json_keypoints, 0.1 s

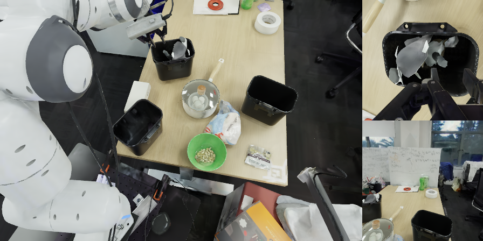R 654 108 233, 19 -24 -95, -55 78 -31, 40. Camera 74 -262 885, 40 19 -90, 41 -91 -1
{"arm": {"points": [631.5, 137.3, 347.6, 670.9, 85.0, 242.6, 638.0, 131.6, 224.2]}}

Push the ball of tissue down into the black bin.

{"arm": {"points": [631.8, 134.4, 340.2, 666.0, 80.7, 234.2, 645.4, 133.9, 217.3]}}
